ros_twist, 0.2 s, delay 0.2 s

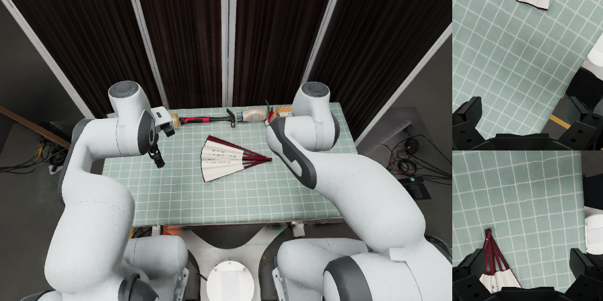R 369 -215 268, -1 -2 -100, -100 10 1, 85. L 336 261 306, 1 0 -100, -84 -54 -1, 85. Camera -114 20 1116, 50 0 -86, 0 -100 0

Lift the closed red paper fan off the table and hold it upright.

right_twist: {linear: {x: 0.092, y: 0.067, z: -0.081}, angular: {x: -0.02, y: 0.01, z: -0.16}}
right_gripper: {position: 0.085}
left_twist: {linear: {x: 0.000, y: 0.000, z: 0.001}, angular: {x: -0.01, y: 0.01, z: 1.01}}
left_gripper: {position: 0.085}
